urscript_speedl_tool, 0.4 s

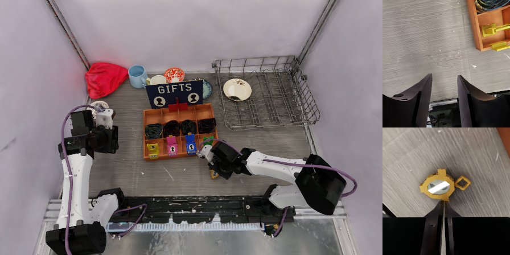R 110 951 312, -35 91 20, 49 0 87, 0. L -325 783 373, 9 82 57, 99 0 -16, 33. Camera 978, -2 87 50, 100 2 0

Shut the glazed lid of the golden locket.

speedl(in_tool([0.010, 0.000, -0.017, 0.00, 0.00, 0.00]), a=5) # right
rq_move(255) # right
speedl(in_tool([0.000, 0.000, 0.000, 0.00, 0.00, 0.00]), a=5) # left
rq_move(157) # left
